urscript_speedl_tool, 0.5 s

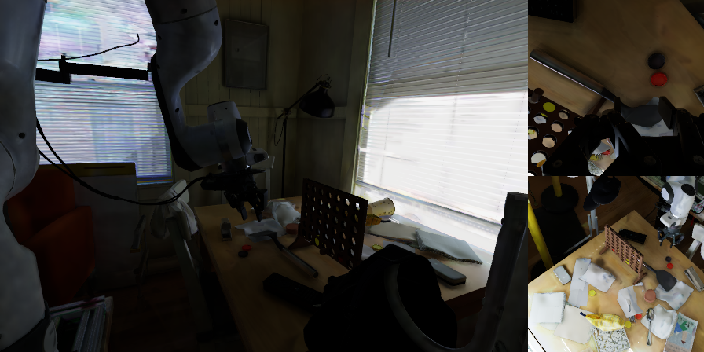R -30 292 741, 24 95 19, -87 13 47, 50. Camera 431, 0 22 98, 100 -2 0

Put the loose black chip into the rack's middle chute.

speedl(in_tool([0.015, 0.051, 0.099, -0.17, 0.36, -0.12]), a=5)
rq_move(109)
